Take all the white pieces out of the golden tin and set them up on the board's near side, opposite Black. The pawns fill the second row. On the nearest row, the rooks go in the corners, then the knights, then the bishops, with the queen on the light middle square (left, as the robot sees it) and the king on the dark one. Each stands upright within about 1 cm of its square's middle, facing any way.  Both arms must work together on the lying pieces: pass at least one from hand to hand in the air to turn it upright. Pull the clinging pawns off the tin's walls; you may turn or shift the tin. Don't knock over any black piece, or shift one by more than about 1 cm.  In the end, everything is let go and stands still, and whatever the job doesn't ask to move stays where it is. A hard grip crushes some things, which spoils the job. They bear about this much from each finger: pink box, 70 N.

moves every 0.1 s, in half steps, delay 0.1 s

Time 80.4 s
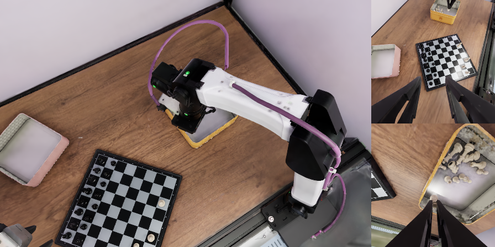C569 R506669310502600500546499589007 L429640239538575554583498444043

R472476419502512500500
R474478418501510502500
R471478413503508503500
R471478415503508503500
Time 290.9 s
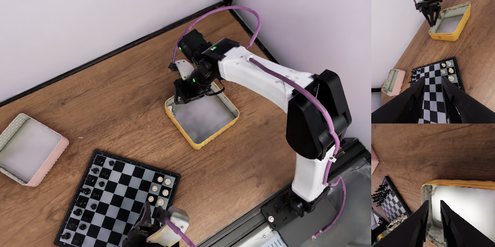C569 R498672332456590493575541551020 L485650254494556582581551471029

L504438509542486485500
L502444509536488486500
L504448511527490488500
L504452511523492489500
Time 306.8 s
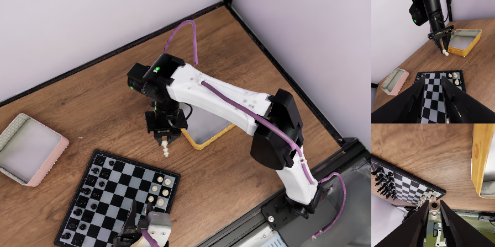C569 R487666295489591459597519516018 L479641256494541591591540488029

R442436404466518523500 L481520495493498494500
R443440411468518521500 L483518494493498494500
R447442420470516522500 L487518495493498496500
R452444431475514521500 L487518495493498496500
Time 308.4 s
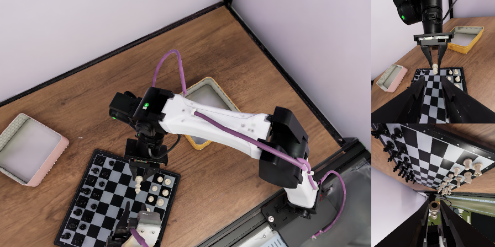C569 R473660270471574440595529490018 L476644255495545589593536487029

R493456484495498513500
R493456484495498513500
R495460485497496512500
R496472489498498510500
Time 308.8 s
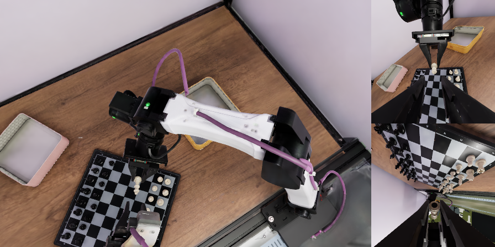C569 R472657269469573439594531489018 L475644255495545589593535487029

R497488493
hold
R500506502
R501508502
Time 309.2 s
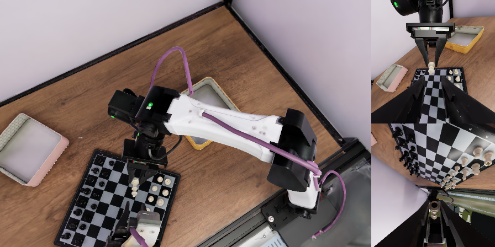C569 R472653268466571438593535490018 L475644255495545589593535487029

R501508502
R501508502
R501506502
R499506504
R500504502
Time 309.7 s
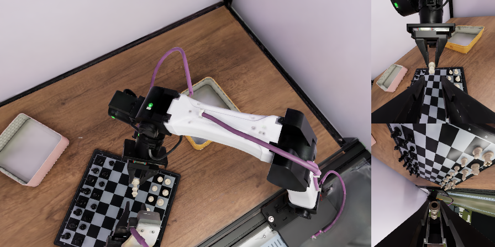C569 R472654268467571438593535490018 L475644255495545589593536487029

R500504502
R500504502
R500504502
R500504502
R500504502
R500504502
R500504502
R500504502
R500504502
R500504502 L495504511
L493510523
R500504502 L493508521
R500504502 L501506523
L507500522504506499500
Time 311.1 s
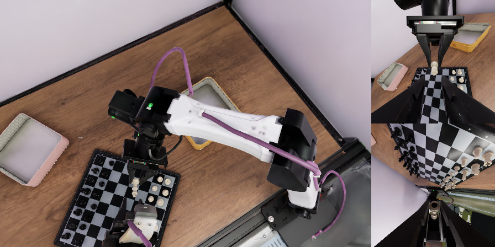C569 R472654268467571438593535490018 L473647257492546588593536489029

L509500525504504499500
L508500518
L508500516
L507496516504504499500
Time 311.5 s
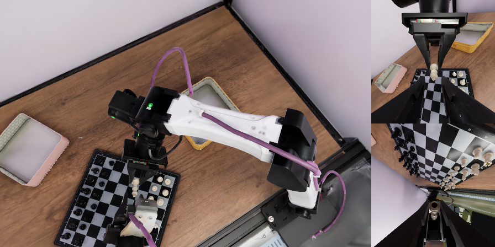C569 R472654268467571438593535490018 L473648260492546588593536489029

L506500518
L506502518
L507500516
L506496510
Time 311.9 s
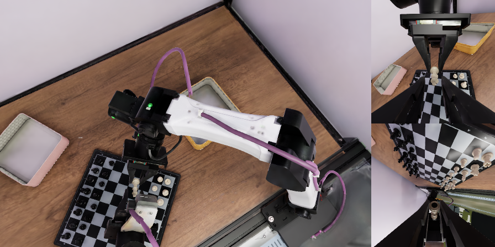C569 R472654268467571438593535490018 L473649262492546589593536490029

L507494506
L507492504
L505494503
L506494501
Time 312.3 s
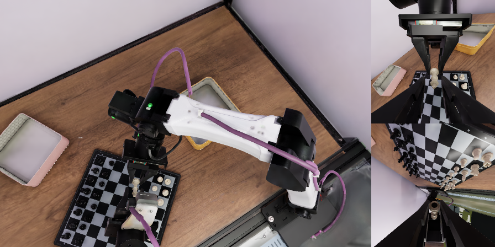C569 R472654268467571438593535490018 L473649263493545589593535490029

L506496501
L504496501
hold
hold
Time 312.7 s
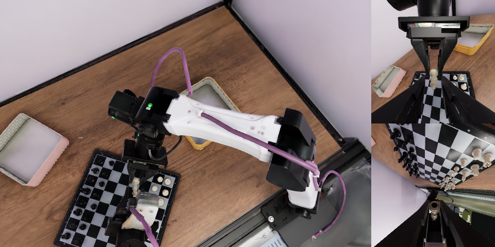C569 R472654268467571438593535490018 L474649263494545589593536489029

hold
L500498500500500500479
L502498500500500500479
L500498500500500500486
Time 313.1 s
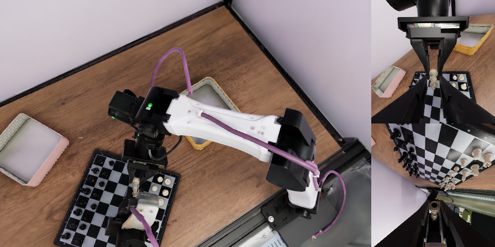C569 R472654268467571438593535490018 L474649263494545589593536488017

hold
hold
hold
R500498500500498500515 L500498500500500500504
R500498500500498500515
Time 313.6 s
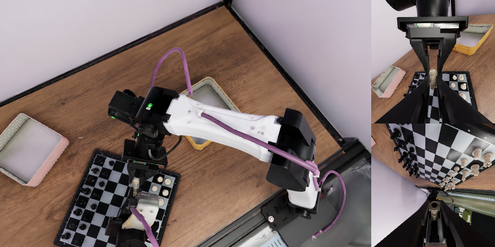C569 R472654268467571438593535490019 L474649263494545589593536488012

R500498500500500500512
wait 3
R511484513 L502496490498500500500
R517470524 L505494479494500499500
R532460538511490505500 L508500473480500497500
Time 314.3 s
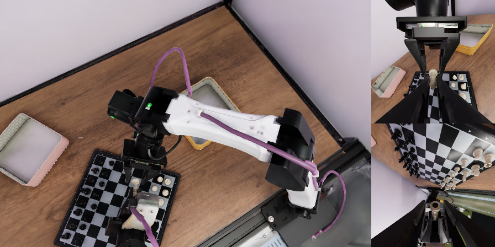C569 R472654268467571438593535490032 L474649263494545589593536488012

R546460550521482509500 L513510472466498494500
R557476546530474511500 L520520474455498491500
R563486537536468513500 L523538471445500491500
R561486529541464518500 L523556462438500492500
